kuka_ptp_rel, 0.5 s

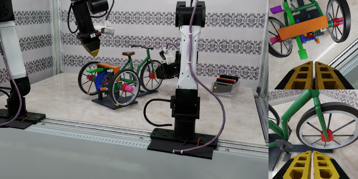R joints 8 110 60 11 -51 -27, 430 -115 100, 38 83 -41, 89 -44 -8, 0. L joints -51 82 86 -77 -1 -4, 192 82 222, 20 -19 -96, -71 -71 0, 0. Camera -865 -412 398, 92 29 -27, 30 -95 1

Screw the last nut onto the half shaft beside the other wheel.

R: PTP_REL {A1 -0.03, A2 0.01, A3 -0.13, A4 0.34, A5 -0.03, A6 0.05}
